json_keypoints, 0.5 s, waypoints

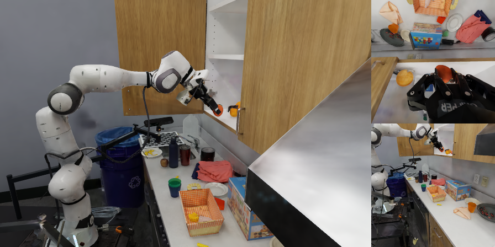R 622 203 577, 63 18 -75, -28 96 0, 45. Camera 487 -865 841, -1 96 -29, 100 1 0
{"arm": {"points": [546.3, 181.4, 667.2, 631.4, 172.4, 577.0, 613.5, 234.5, 577.2]}}

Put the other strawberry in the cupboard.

{"arm": {"points": [647.5, 202.4, 634.9, 729.5, 210.8, 546.8, 723.4, 234.6, 546.8]}}
